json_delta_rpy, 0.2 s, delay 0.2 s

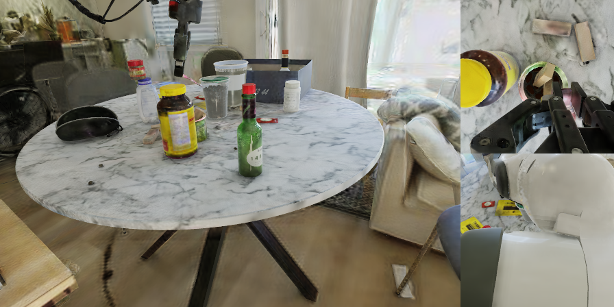R 554 -129 173, -19 15 -97, 74 67 -4, 18. Camera 85 -659 280, 70 56 -44, 61 -79 -5

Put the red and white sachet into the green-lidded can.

{"arm": {"position": {"x": -6.7, "y": -0.6, "z": 0.1}, "rotation": {"roll": 2.7, "pitch": 6.1, "yaw": -3.8}, "grip": 0.00}}
